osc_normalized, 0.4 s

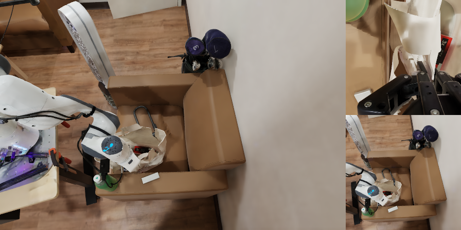R 499 -259 53, 0 8 -100, 19 98 8, 9. Camera 646 -557 1054, 13 44 -89, 96 -28 0

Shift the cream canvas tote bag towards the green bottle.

[0.000, -0.001, 0.000, -0.005, -0.002, 0.005, 1.00]
